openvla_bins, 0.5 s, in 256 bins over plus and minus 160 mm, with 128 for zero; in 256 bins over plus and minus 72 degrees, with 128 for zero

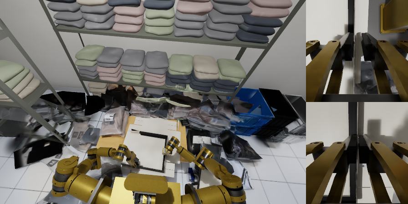R 131 538 1352, 1 47 88, 99 13 -8, 3. L -147 596 1222, 20 70 68, -14 71 -69, 14. Camera 1418, 3 -65 -76

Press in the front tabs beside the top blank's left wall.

128 128 128 128 128 128 0 38 138 133 106 109 117 0
